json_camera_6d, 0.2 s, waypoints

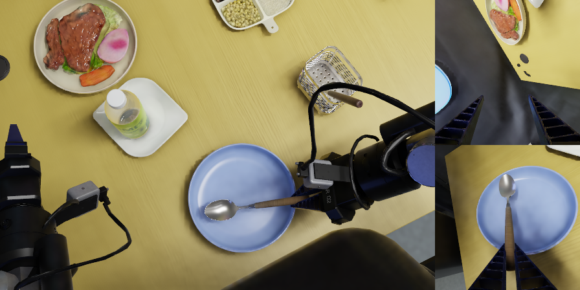R 142 103 936, -70 34 63, -5 -90 43, 13. L -311 3 783, -27 -67 69, -25 74 63, 71. Camera 1008, 0 -18 -98
{"right": {"position": [0.142, 0.103, 0.936], "rotation": [-0.713, -0.266, -0.648, -0.050, -0.904, 0.425], "gripper": 0.013}, "left": {"position": [-0.311, 0.003, 0.783], "rotation": [0.930, 0.003, 0.366, -0.249, 0.739, 0.626], "gripper": 0.071}}

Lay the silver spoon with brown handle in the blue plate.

{"right": {"position": [0.141, 0.104, 0.942], "rotation": [-0.712, -0.266, -0.650, -0.051, -0.904, 0.425], "gripper": 0.000}, "left": {"position": [-0.313, 0.008, 0.786], "rotation": [0.885, 0.121, 0.449, -0.383, 0.737, 0.557], "gripper": 0.070}}
